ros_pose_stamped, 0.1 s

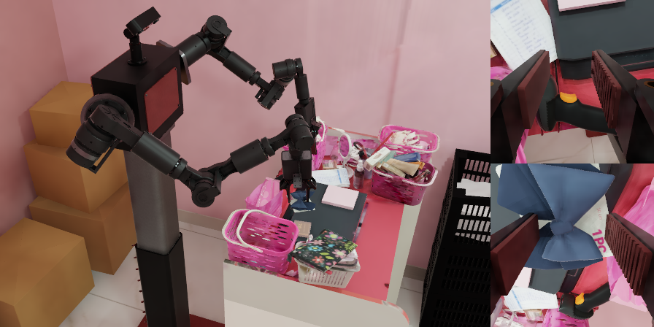R 537 -34 174, 2 24 -97, -96 -28 -9, 55. L 510 249 179, 21 -4 -98, -16 -99 1, 35. Camera 869 -1471 1321, -29 77 -56, 94 35 0
right_pose: {position: {x: 0.5370, y: -0.0343, z: 0.1741}, orientation: {x: -0.796, y: 0.592, z: 0.065, w: 0.105}}
right_gripper: {position: 0.0554}
left_pose: {position: {x: 0.5103, y: 0.2486, z: 0.1787}, orientation: {x: 0.991, y: -0.081, z: 0.107, w: 0.012}}
left_gripper: {position: 0.0353}

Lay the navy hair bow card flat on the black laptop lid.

right_pose: {position: {x: 0.5446, y: 0.0212, z: 0.1403}, orientation: {x: -0.732, y: 0.669, z: 0.060, w: 0.112}}
right_gripper: {position: 0.0501}
left_pose: {position: {x: 0.5104, y: 0.2486, z: 0.1788}, orientation: {x: 0.991, y: -0.080, z: 0.107, w: 0.012}}
left_gripper: {position: 0.0365}
